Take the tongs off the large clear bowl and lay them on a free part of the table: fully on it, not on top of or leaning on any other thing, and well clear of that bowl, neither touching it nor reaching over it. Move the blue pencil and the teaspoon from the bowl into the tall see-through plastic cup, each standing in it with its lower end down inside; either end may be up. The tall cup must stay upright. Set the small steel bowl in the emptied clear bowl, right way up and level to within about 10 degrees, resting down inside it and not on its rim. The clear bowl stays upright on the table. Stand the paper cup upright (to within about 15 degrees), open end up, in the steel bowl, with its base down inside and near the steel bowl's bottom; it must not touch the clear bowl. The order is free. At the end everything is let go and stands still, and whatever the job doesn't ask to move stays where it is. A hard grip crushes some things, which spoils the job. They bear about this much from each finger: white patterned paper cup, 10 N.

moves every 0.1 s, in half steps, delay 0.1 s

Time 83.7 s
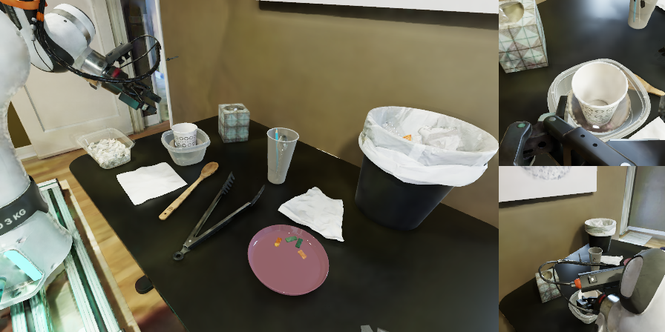C533 R433575447581557513513504401089e406446365

hold
hold
hold
hold
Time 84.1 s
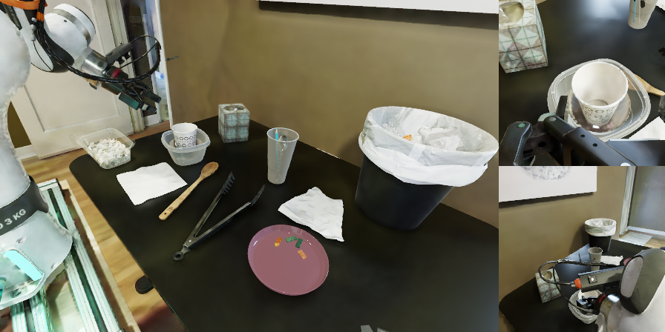C533 R433575447581557513513504401089e406446365

hold
hold
hold
hold
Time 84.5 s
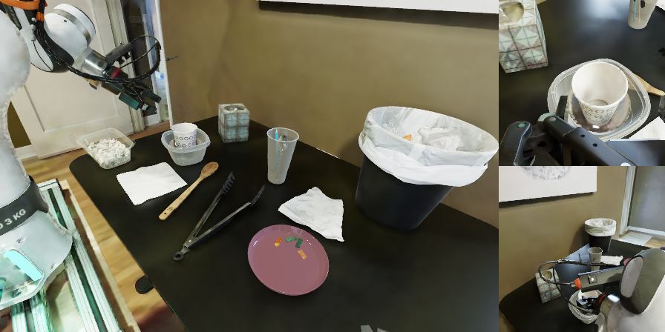C533 R433575447581557513513504401089e406446365

done
